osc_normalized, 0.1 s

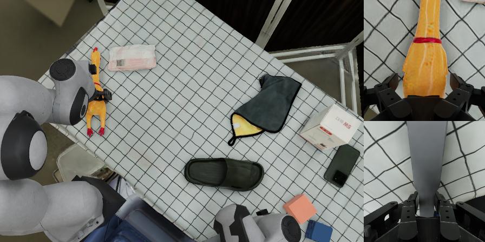R 238 -190 33, -35 20 -91, -49 -87 0, 26. L 294 460 30, 0 0 -100, 70 -71 1, 85. Camera 243 7 1237, 16 13 -98, 64 -77 0

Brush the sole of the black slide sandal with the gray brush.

[-0.001, -0.001, 0.041, 0.000, 0.000, 0.000, 0.99, -0.002, -0.001, 0.060, 0.000, 0.000, 0.000, -1.00]
